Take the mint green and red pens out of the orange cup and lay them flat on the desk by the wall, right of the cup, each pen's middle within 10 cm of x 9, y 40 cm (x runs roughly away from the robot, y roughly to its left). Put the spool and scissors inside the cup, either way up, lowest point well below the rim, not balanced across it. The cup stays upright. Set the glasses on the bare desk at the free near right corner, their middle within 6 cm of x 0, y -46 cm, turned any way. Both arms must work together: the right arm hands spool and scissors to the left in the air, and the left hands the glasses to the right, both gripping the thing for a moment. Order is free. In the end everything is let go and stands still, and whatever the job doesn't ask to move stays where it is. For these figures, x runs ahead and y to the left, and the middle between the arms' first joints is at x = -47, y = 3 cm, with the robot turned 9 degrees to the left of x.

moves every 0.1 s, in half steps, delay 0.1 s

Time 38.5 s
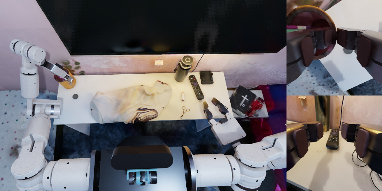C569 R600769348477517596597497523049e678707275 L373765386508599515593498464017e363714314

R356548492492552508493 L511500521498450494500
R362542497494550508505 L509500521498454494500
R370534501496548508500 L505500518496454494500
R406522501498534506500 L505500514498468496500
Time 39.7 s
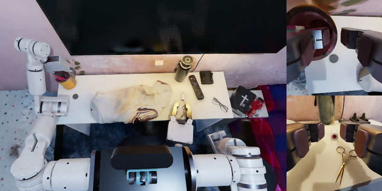C569 R569777349518520596598501482040e626762269 L374765390507598516600492503034e370715317

R500500500500500500505
hold
hold
R500500500500500500506
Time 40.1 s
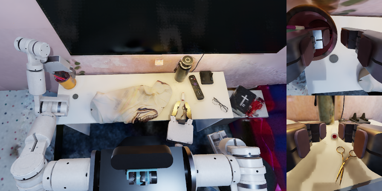C569 R569777349518520596598501482046e626762269 L374765390507598516600492503034e370715317

hold
hold
R500500500500500500507
hold
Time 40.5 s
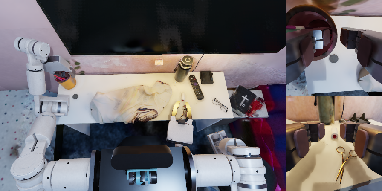C569 R569777349518520596598501482046e626762269 L374765390507598516600492503034e370715317

hold
R500500500500500500506
hold
hold
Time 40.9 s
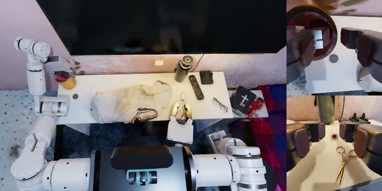C569 R569777349518520596598501482039e626762269 L374765390507598516600492503035e370715317

R500500500500500500507
hold
hold
R500500500500500500507
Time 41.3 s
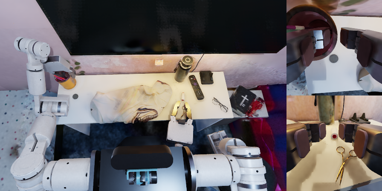C569 R569777349518520596598501482046e626762269 L374765390507598516600492503035e370715317

hold
hold
R500500500500500500506
hold
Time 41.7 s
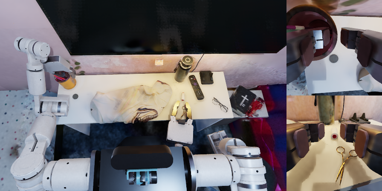C569 R569777349518520596598501482042e626762269 L374765390507598516600492503034e370715317

hold
R500500500500500500505
hold
hold
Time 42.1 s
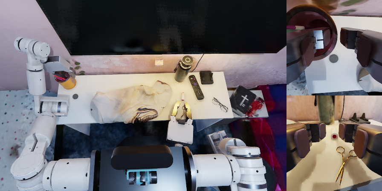C569 R569777349518520596598501482043e626762269 L374765390507598516600492503035e370715317

R500500500500500500505
hold
hold
R500500500500500500505
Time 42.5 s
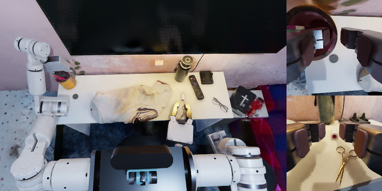C569 R569777349518520596598501482044e626762269 L374765390507598516600492503034e370715317

hold
hold
R500500500500500500505
hold
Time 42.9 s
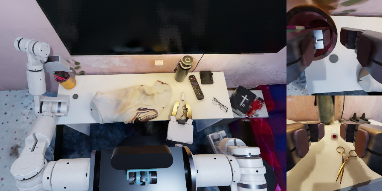C569 R569777349518520596598501482043e626762269 L374765390507598516600492503035e370715317

hold
hold
hold
L500482500
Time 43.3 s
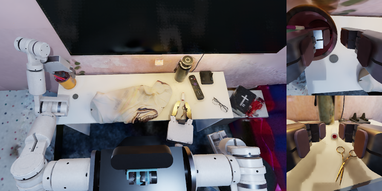C569 R569777349518520596598501482046e626762269 L374764390507598516600492503034e370713318

L500464500
L494446500500500498500
L488436499
L460456496501496490500
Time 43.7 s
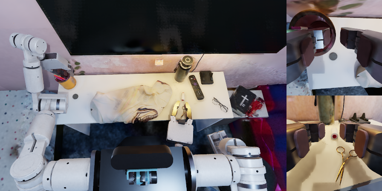C569 R569777349518520596598501482044e626762269 L372754390510598516599490503035e366708318

L436480491501492482500
L407498483501488476504
L391504482503488472506
Re497498512 L413506483503490480500e420484458
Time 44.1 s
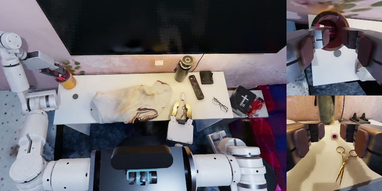C569 R569778348518520596598501481043e626762269 L354753387525595518596473510040e356703315

R500500500500500500505e497498514 L441504489501492486500e444484469
L472504493500498494500
L490500497
R500500500500500500506
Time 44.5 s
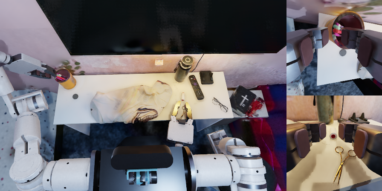C569 R570778349518520596598501481047e626762270 L348753386528594520594469512039e348701311

hold
hold
R500500500500500500508
hold
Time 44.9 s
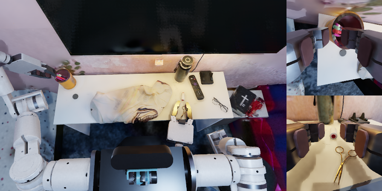C569 R570778349518520596598501481042e626762270 L348754386528594519594469512040e348702311

hold
R500500500500500500506
hold
hold
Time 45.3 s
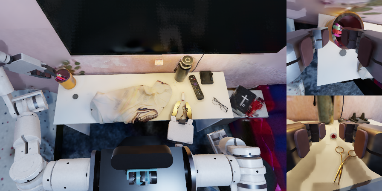C569 R570778349518520596598501481040e626762270 L348754386528594519594469512039e348702311

R502500500500500500507
hold
hold
R500500500500500500506
